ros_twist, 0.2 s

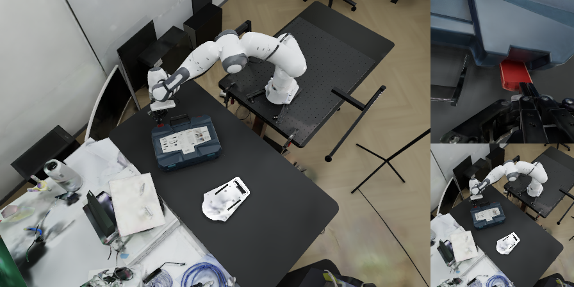R 619 -426 74, 35 24 -90, 89 -38 25, 0. Camera 1028 431 1520, -33 -31 -89, -68 73 0

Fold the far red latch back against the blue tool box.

twist: {linear: {x: 0.019, y: 0.028, z: 0.019}, angular: {x: 0.00, y: 0.00, z: 0.00}}
gripper: {position: 0.000}
